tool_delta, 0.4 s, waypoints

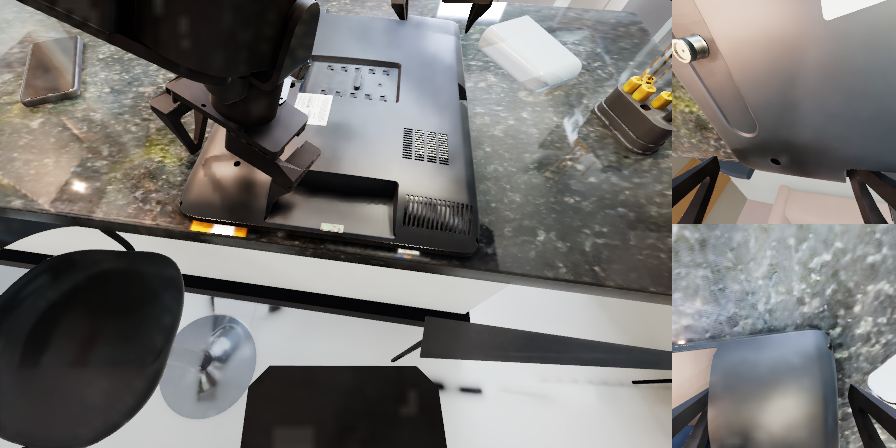R 172 273 552, 16 96 22, 96 -10 -25, 100. L -111 259 220, -35 94 -4, 85 29 -43, 100. Base. Camera 308, 0 87 50, 100 0 0

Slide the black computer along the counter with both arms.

R502505498499500504499 L496483501501502497499 B500500500
